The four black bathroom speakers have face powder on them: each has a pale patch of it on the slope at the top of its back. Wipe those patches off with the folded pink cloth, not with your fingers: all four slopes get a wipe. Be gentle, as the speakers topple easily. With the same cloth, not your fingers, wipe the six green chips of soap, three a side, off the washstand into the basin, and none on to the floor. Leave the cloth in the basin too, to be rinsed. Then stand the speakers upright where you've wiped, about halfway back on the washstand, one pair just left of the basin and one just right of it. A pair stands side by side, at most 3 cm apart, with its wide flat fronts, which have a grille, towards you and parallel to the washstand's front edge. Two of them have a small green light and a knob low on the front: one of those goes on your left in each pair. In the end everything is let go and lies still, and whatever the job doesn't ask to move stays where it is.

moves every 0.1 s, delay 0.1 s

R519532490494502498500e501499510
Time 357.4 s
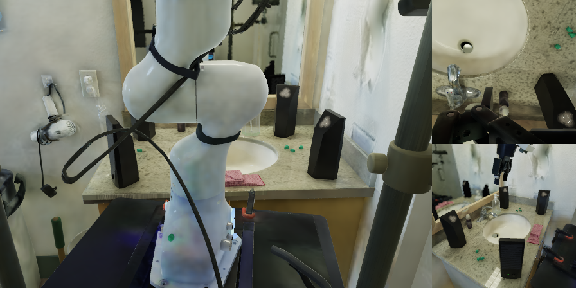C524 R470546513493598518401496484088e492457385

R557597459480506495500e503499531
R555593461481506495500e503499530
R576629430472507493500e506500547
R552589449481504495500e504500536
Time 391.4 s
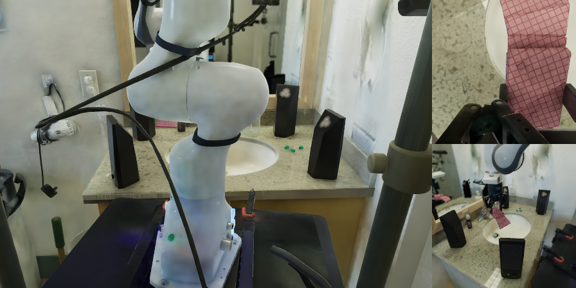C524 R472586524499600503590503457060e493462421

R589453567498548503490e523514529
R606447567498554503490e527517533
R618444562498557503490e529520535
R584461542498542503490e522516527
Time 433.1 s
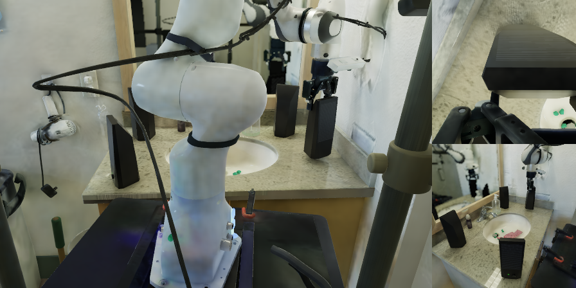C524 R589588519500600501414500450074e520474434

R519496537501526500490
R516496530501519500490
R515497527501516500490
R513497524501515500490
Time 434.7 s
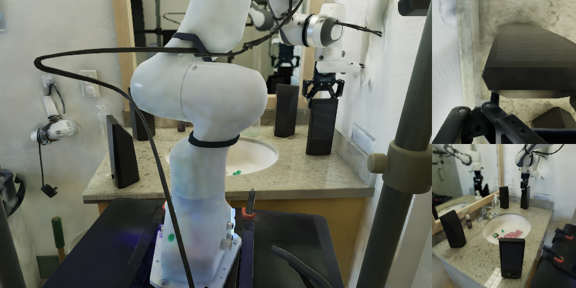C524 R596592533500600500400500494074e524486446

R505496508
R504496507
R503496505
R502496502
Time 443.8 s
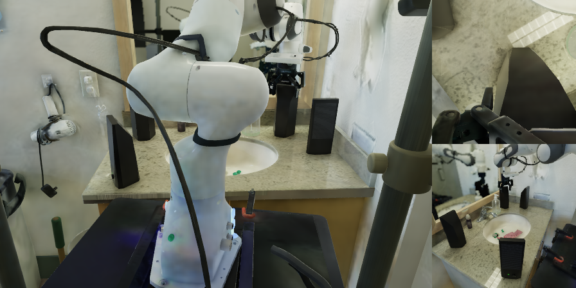C524 R570592568500600497411501546088e517507464

R499502501
R498501500
R498501499
R499500498
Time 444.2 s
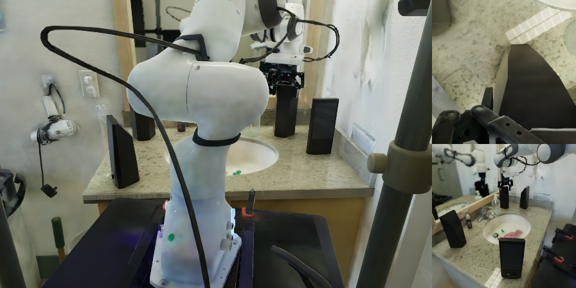C524 R570593569499600499412500547088e517507463

R499500498
R500500497
R500500497
R500499498
R500498498
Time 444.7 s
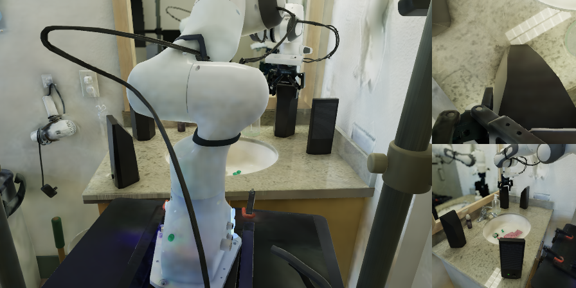C524 R570593569499600499412500547088e517507463

R500498498
R499498498
R499498498
R499498498
R499498499
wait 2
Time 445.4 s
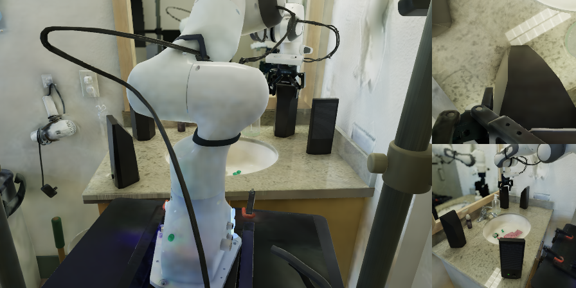C524 R570593568499600499411500546088e517507463

hold
hold
hold
hold
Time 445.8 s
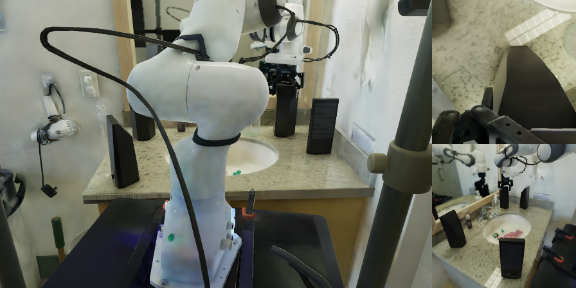C524 R570593568499600498411500546088e517506463

hold
R502500500500501500460
R502500500500501500460
R501500500500501500460
R501500500500501500460
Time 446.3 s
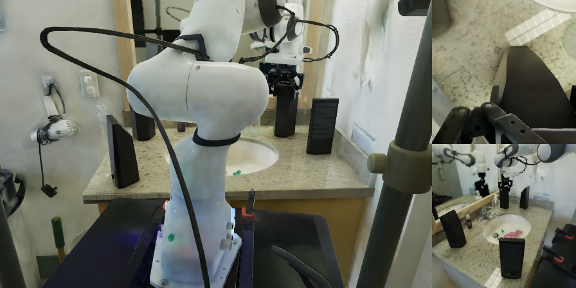C524 R570593568499600498411500546074e517506463

R501500500500500500460
R501500500500500500460
R501500500500500500460
hold
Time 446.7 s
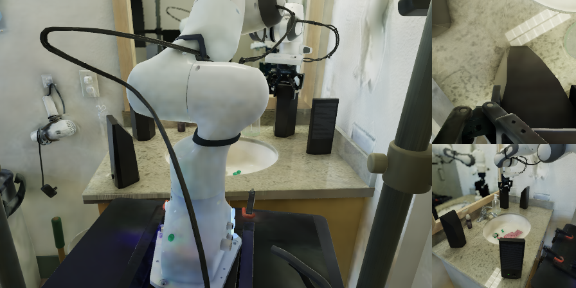C524 R570593568499600498411500546073e517506463

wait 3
R501489499500502500490
R500478499
R499476495500510500490
R497473492500518500490
R495475488500524500490
R493478485500527500490
R490481485500528500490
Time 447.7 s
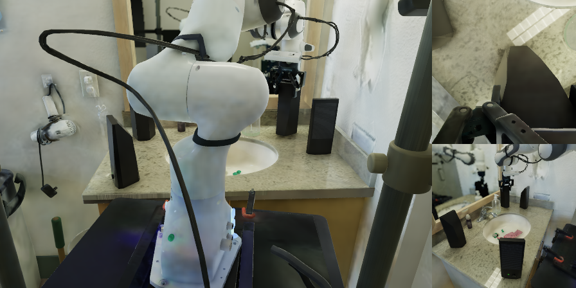C524 R571590566499600498419500559073e516504462

R489484486501529500490
R489486488502529501490
R490486489502529501490
R492486489502530501490
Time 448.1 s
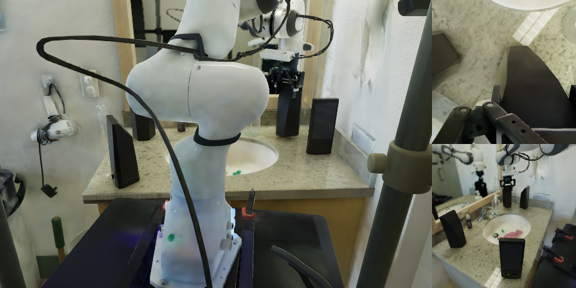C524 R570589562499600497438502579073e514499460

R492486489503530500490
R492486490503530500490
R492486490503530500490
R491485490503530500490
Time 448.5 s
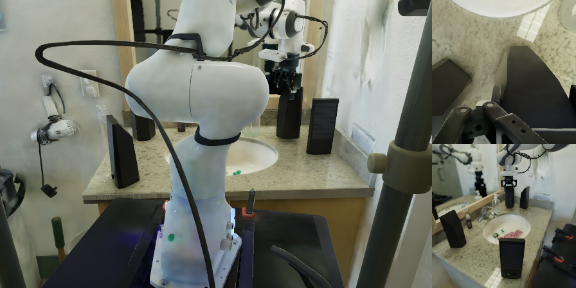C524 R569589558499600497463502593073e511495459

R492485491503529500490
R493485491503529501490
R493485491503530501490
R494485491503530501490
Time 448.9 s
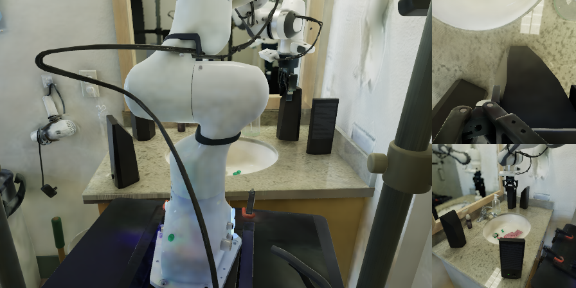C524 R568589555499600498490502599073e508491457

R494485491503530500490
R494486492503530500490
R494486492503530500490
R494486492503529500490
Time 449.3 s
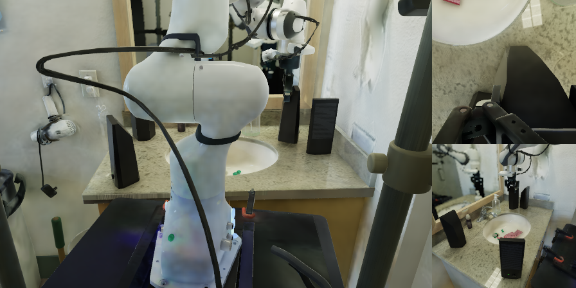C524 R568589551499600498518502598073e506489455

R495485492503529500490
R495485492504529501490
R495485493504530501490
R495485493504530501490
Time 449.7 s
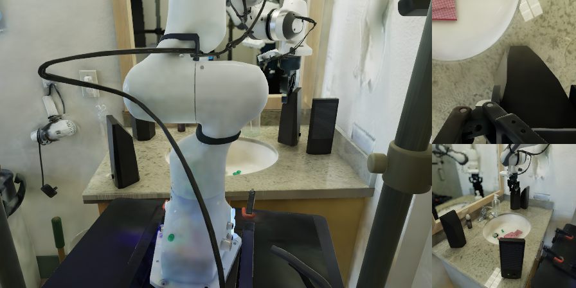C524 R568589547500600498545502589073e504486454

R496485492503530500490
R496485493503530500490
R496485493503530500490
R496485493504529501490
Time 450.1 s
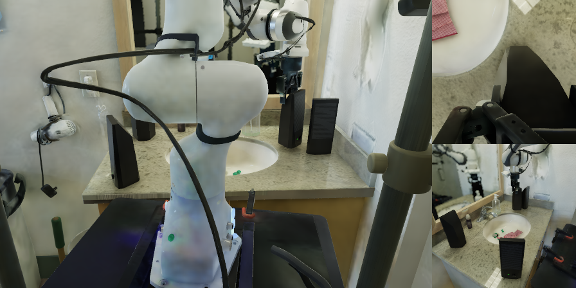C524 R569589543500600498568501573073e502484453

R497485493504529501490
R497486492504530501490
R497486492504530500490
R497489493504530500490
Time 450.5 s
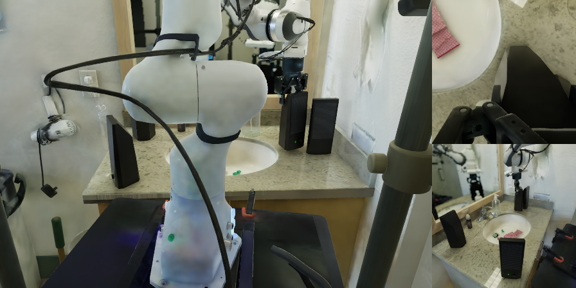C524 R570589539500600498586501551073e500483451

R497491493504529500490
R497492494504528501490
R498492495504525501490
R498491497504522501490
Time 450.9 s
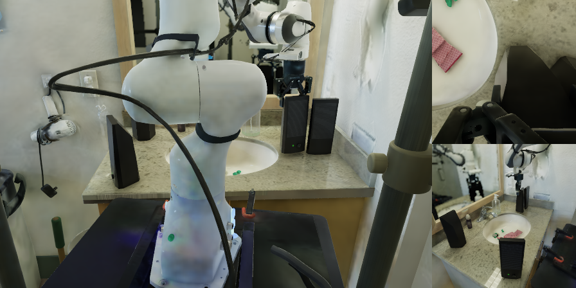C524 R570591535501600498596500526073e498482451

R498488501504515500490
R497489504504511500490
R496490506505508500490
R496493506505508501490
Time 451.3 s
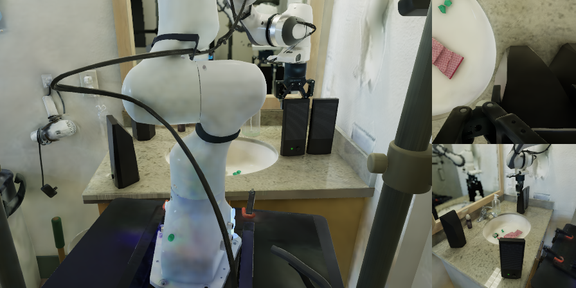C524 R571592532501600498599499513073e497481450

R497494506504507501490
R497494507504505501490
R497494508504504500490
R497494508503503500490
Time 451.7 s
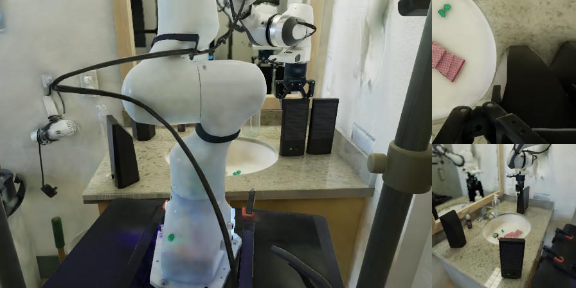C524 R571593532501600499600499509073e497481450

R497494508503503500490
R497494508503503500490
R497494508503502500490
R497494506
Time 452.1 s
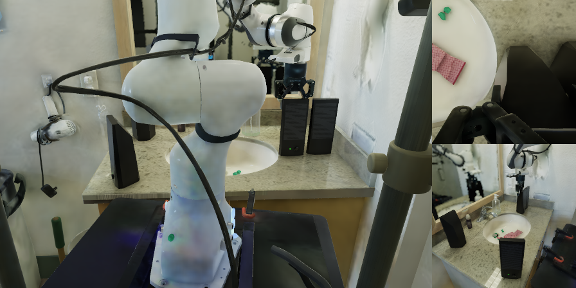C524 R570593533501600500600499507073e496481450

R499494504
R501494501
R502495500
R502496500
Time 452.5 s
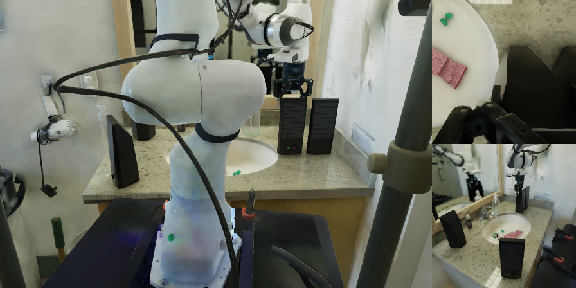C524 R570592534501600501600499506073e495481450

R501497500
R499498500
hold
hold
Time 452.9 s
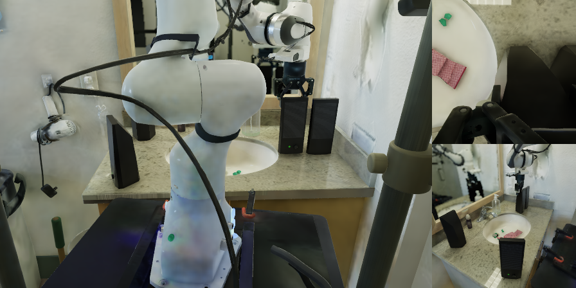C524 R570591534501600502600499506073e496481450

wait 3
R499504500
R499508500
R499508500
R500508499
R501507499500500501515
R502507499500500500515
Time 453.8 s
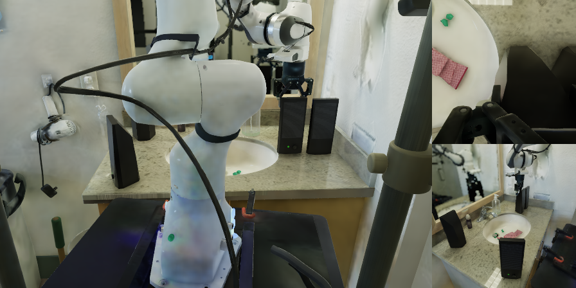C524 R569591534501600502600499506073e495481450

R502506499500500500515
R502507499500500500509
R502508499
R502508499
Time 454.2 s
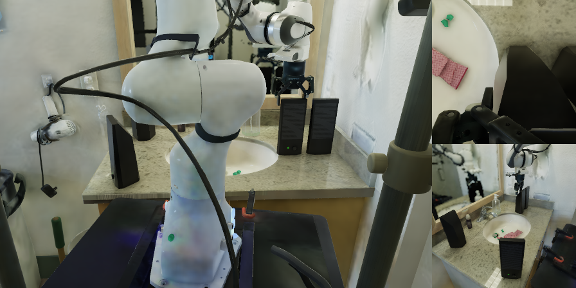C524 R570591534501600502600499506088e496480449

R501508499
R500508500
R501507500
R501505500
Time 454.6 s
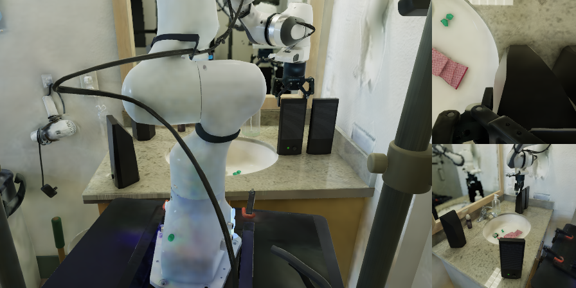C524 R570592534500600502600500506088e496481450

R502502501
R501486505
R500471509
R500450510
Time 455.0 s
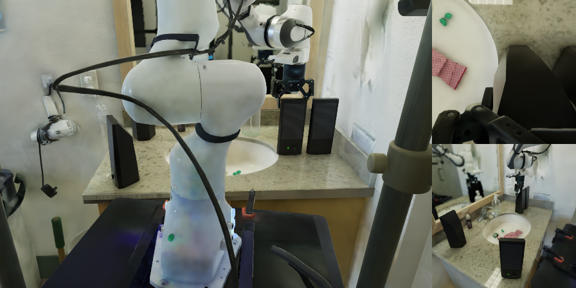C524 R570593534501600502600499506088e496481450

R499433507
R497443500
R496459495497502501500
R496478491496502501500
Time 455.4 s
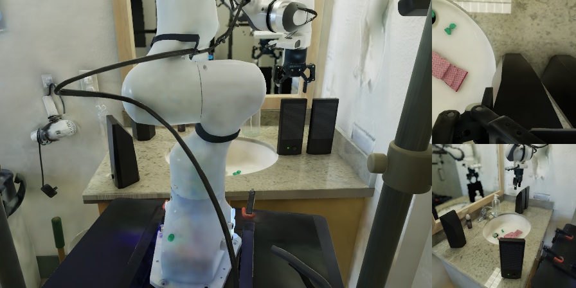C524 R571579539501600505600499508088e496479448

R497490490495502500500
R498494491495502499500
R498493491495502499500
R498493494496502499500
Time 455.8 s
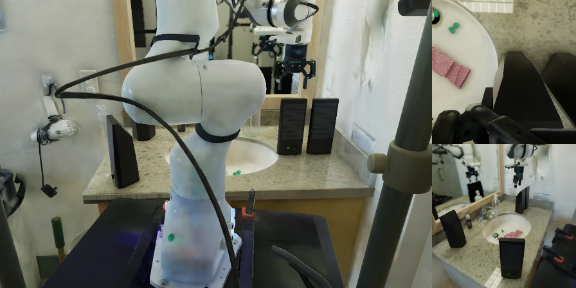C524 R570577538500600504600500508088e496478446

R498493496
R499495498
R500497499
hold
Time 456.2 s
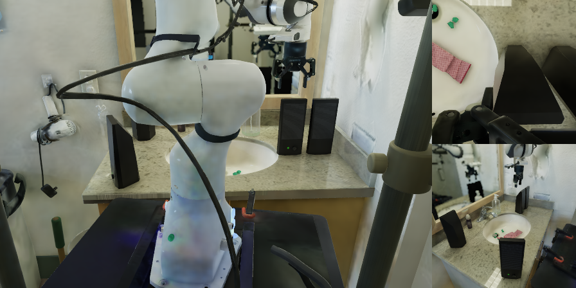C524 R570576537501600501600499506088e496477446

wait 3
R488503501500497502500e499497497
R457509502500488504500e496491489
R409516502499474508500e491481476
R354520495499457512500e486470460
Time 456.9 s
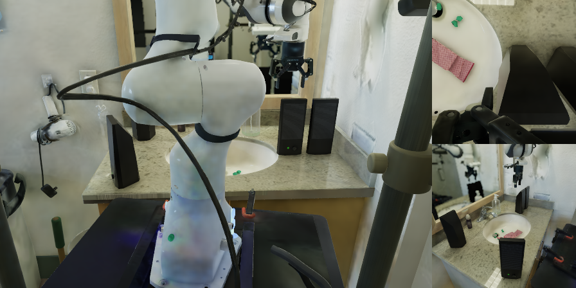C524 R565576537499600500599501511088e495476445

R378515493500464510500e489473464
R351510478502453510500e490467449
R401504478503465507500e497474459
R365501458505451508500e499469443
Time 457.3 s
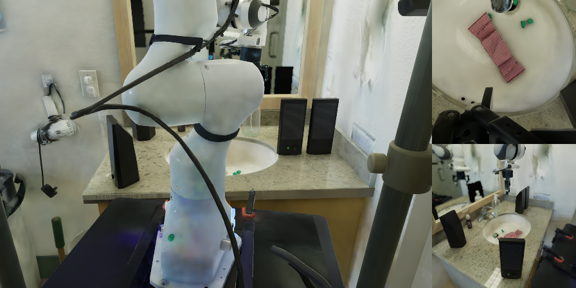C524 R524581537490599493587512547088e490470437

R405500465505463506500e502476455
R368497441507447506500e502472438
R408498452506460504500e504480452
R382495426508445503500e507478436
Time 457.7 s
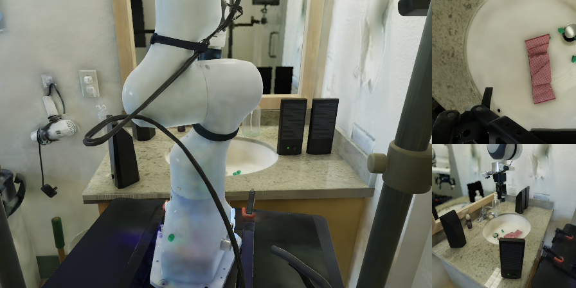C524 R488580526488599489559516579088e489464424

R376492403511433501500e512479424
R407495420510447501500e513484437
R416495408512445499500e518487431
R438497410512445497500e522492433
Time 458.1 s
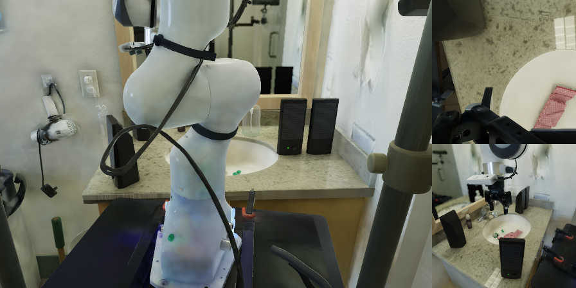C524 R451577503495599489506511599088e489459408

R452501414512446496500e522495437
R467503433510458498500e520498450
R486504461508474500500e515500467
R500505484505486502500
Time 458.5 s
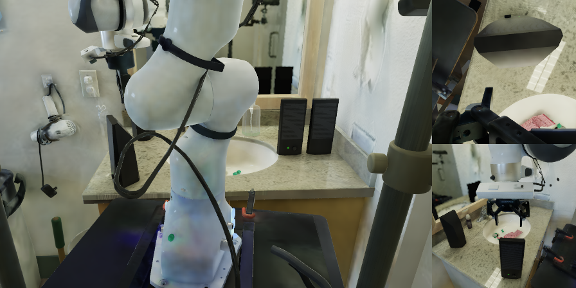C524 R435576479503600497461504592088e494457393

R504505498503493502500
R503506502502496502500
R502507503502496502500
R501507503501497502500
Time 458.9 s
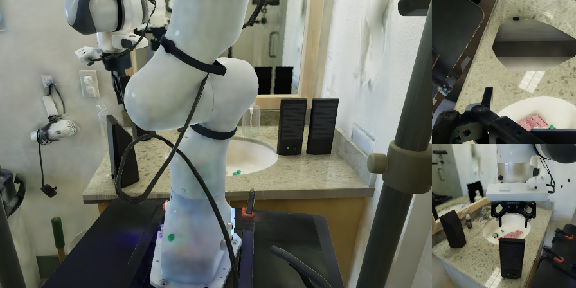C524 R435575476503600500455502589088e496457389

R501506502501498502500
R500504501
R499502501
hold
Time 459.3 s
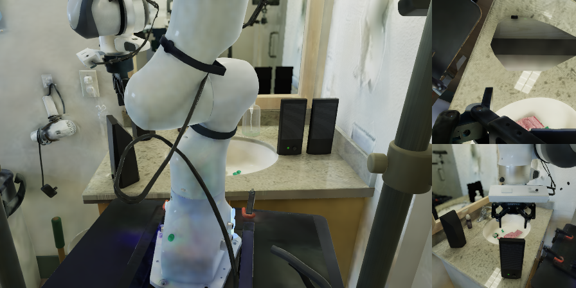C524 R436577477502600501453500588088e496457389

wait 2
R499503499
R498506499
R498509499
R498509500
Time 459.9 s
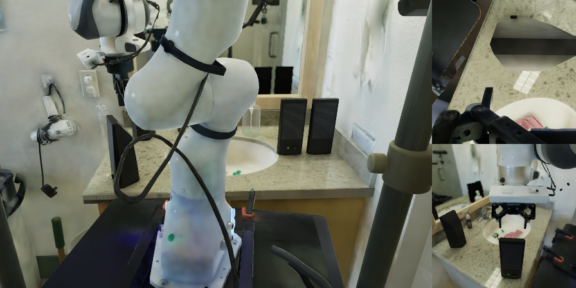C524 R436577477502600502452499588088e496457389

R498511500
R498512500
R498513501
R498512501
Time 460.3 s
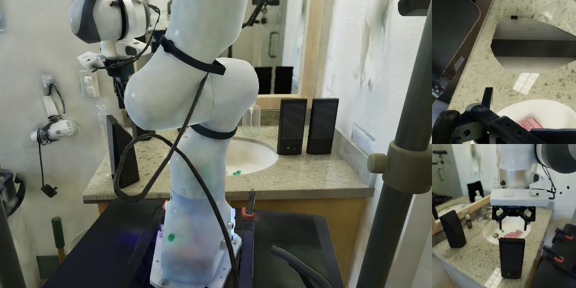C524 R436579477501600502452499588088e495457390

R497512501
R497512501
R497513501
R498512501499502500500
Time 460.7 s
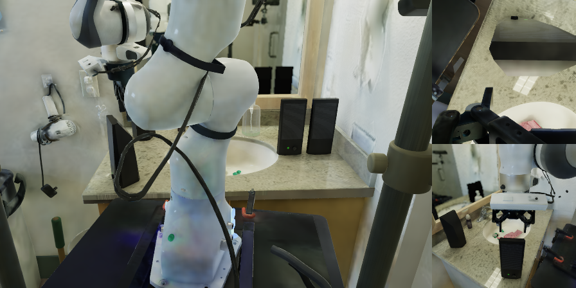C524 R436582477501600502452499588088e494457391

R497512500
R497512500
R496513500
R496512500
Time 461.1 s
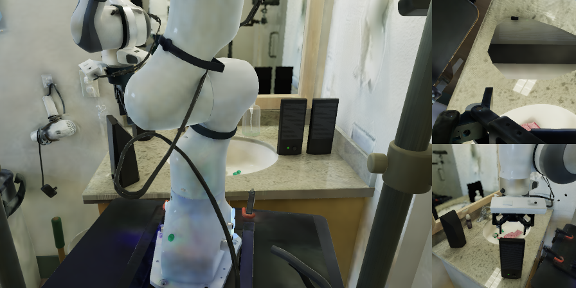C524 R436585477501600502452499588088e493457393

R496512499
R495512498
R494513498
R494512498
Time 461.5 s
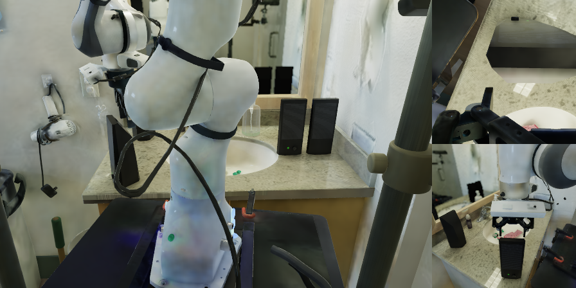C524 R436587477501600502452499588088e492457395

R493512497
R492512497
R491512496
R491511496
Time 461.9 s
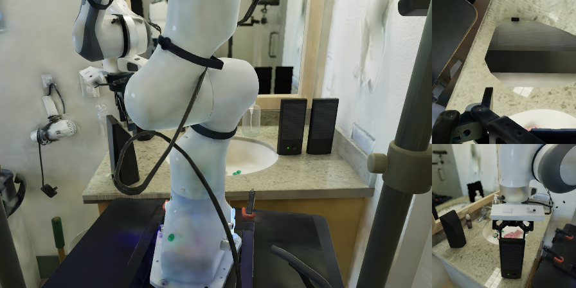C524 R435590477501600502452499588088e491457396

R491509496
R492507496
R492505496
R493504496
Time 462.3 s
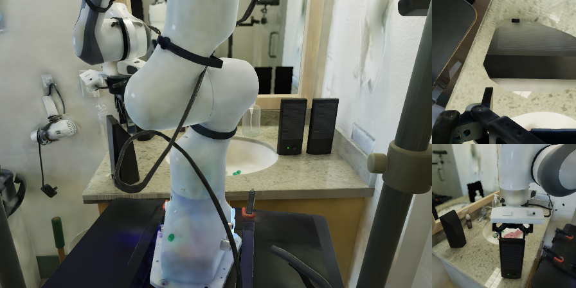C524 R435591477501600502452499588088e490457397

R493503496
R493503496
R493503497
R495502498
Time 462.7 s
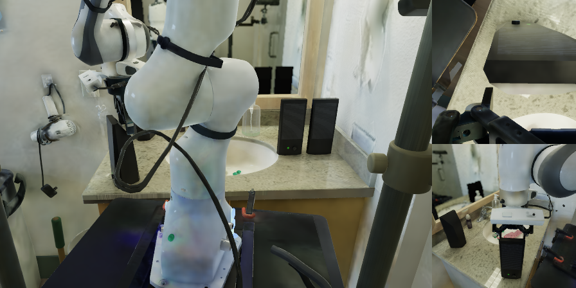C524 R434592476501600501453499588088e490457398

R497501500
hold
R499499502
R499499502
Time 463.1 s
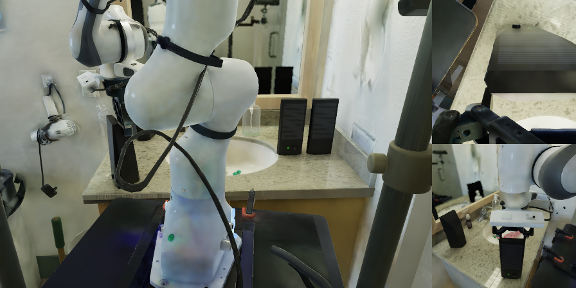C524 R433593475501600501454500589088e489457398

R499499502
R500499502
hold
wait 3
R501500500500500499460
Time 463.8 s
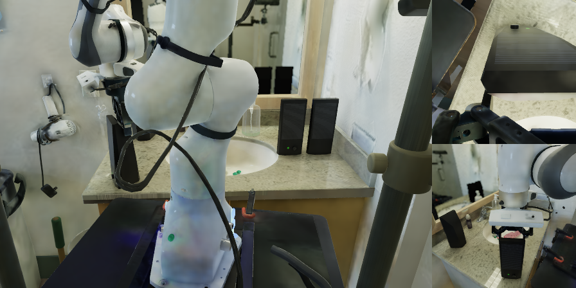C524 R433592476501600501454499589088e489457398

R501500500500500499460
R501500500500500499460
R501500500500500499460
R501499500500500499460
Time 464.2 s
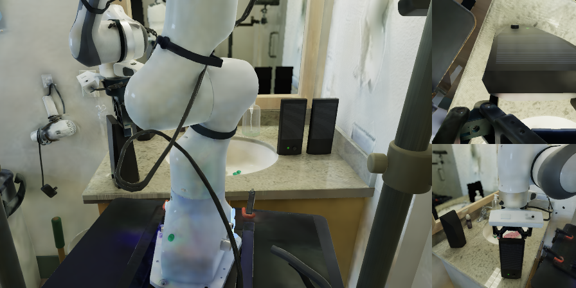C524 R433592476501600501454499589076e489457398

R501499500500500499460
hold
hold
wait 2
R500488502500498500490
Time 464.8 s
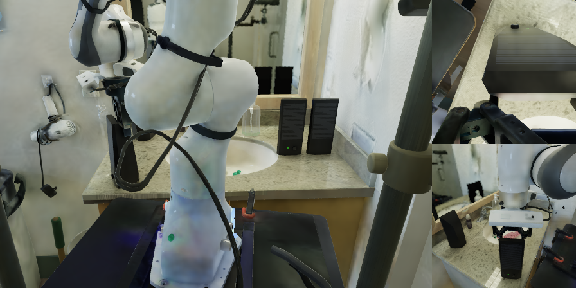C524 R433592476501600501454500589076e489457399

R499477503
R494475515500490501490
R489473527501483501490
R485477537502476502490
